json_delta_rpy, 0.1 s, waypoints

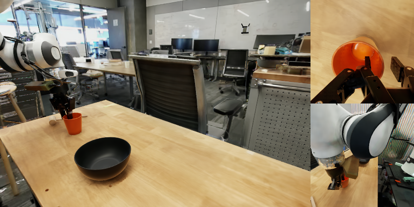R 525 322 73, 3 -13 -99, -25 96 -14, 34. Camera 229 -445 389, 72 60 -33, 64 -77 0

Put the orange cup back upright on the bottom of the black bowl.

{"arm": {"position": {"x": 0.0, "y": -0.2, "z": 0.0}, "rotation": {"roll": -0.3, "pitch": -0.1, "yaw": 0.3}, "grip": 0.00}}
